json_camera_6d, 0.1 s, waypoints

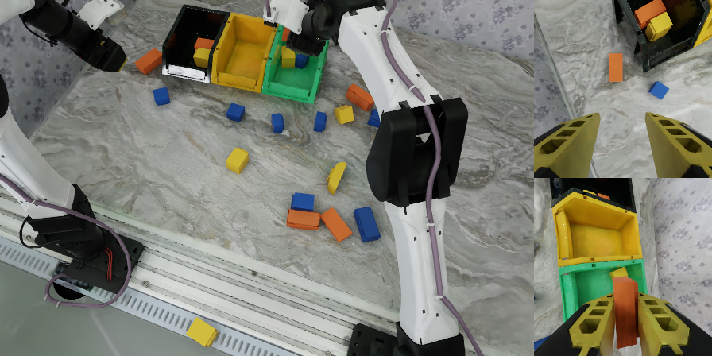R 62 -298 772, -31 -21 93, 33 -94 -10, 21. L -331 -259 789, 28 11 95, 76 58 -29, 55. Camera 704, 0 -44 -90
{"right": {"position": [0.062, -0.298, 0.772], "rotation": [-0.892, -0.278, -0.356, 0.332, -0.938, -0.098], "gripper": 0.021}, "left": {"position": [-0.331, -0.259, 0.789], "rotation": [0.586, -0.806, -0.077, 0.760, 0.581, -0.292], "gripper": 0.055}}

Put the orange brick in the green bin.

{"right": {"position": [0.062, -0.298, 0.794], "rotation": [-0.892, -0.286, -0.351, 0.341, -0.934, -0.104], "gripper": 0.011}, "left": {"position": [-0.331, -0.259, 0.794], "rotation": [0.599, -0.800, 0.019, 0.767, 0.567, -0.301], "gripper": 0.045}}
